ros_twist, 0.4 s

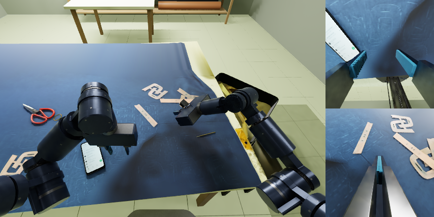R 631 -69 75, 45 55 -71, 77 -64 0, 0. L 424 166 86, -1 1 -100, 0 -100 -1, 59. Base. Head 0 49. Camera 151 0 652, 66 0 -75, 0 -100 1

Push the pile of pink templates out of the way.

right_twist: {linear: {x: 0.000, y: 0.000, z: 0.000}, angular: {x: 0.00, y: 0.00, z: 0.00}}
right_gripper: {position: 0.000}
left_twist: {linear: {x: 0.000, y: 0.000, z: 0.000}, angular: {x: 0.00, y: 0.00, z: 0.00}}
left_gripper: {position: 0.058}
cmd_vel: {linear: {x: 0.050, y: 0.013}, angular: {z: -0.013}}
head: {pan: 0.00, tilt: 0.00}
